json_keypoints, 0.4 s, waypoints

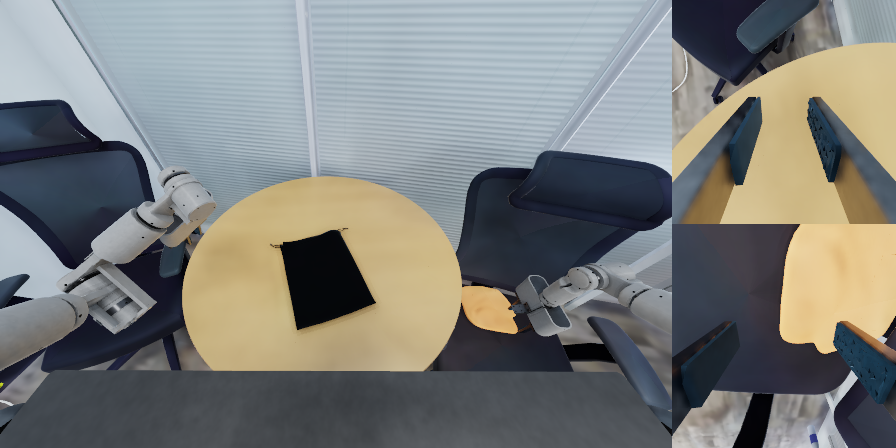R 378 -661 -138, 8 -11 -99, 99 -8 8, 69. L 530 467 137, 27 42 -87, 92 -38 10, 33. Base. Camera 60 0 653, 72 0 -70, 0 -100 0
{"right": {"points": [368.5, -647.4, -19.5, 333.1, -657.1, -142.2, 422.0, -664.2, -134.6]}, "left": {"points": [497.5, 417.6, 240.8, 554.2, 457.4, 139.3, 505.8, 477.5, 133.9]}, "base": [0.0, 0.0, 0.000]}

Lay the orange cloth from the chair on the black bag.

{"right": {"points": [369.0, -647.5, -23.0, 333.2, -657.2, -145.7, 422.8, -664.4, -138.1]}, "left": {"points": [497.7, 418.1, 237.5, 553.8, 458.2, 136.0, 506.6, 477.9, 130.7]}, "base": [0.0, 0.0, -0.001]}
